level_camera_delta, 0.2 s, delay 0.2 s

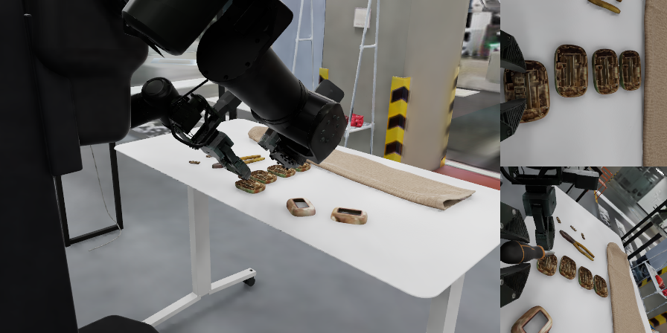R 52 323 970, -15 41 90, 79 59 -14, 26. L -21 459 1177, 49 78 40, 63 0 -78, 33. Camera 500, 0 35 94, 100 0 0

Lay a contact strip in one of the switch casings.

R500500500500500500474 L506495490501498498489
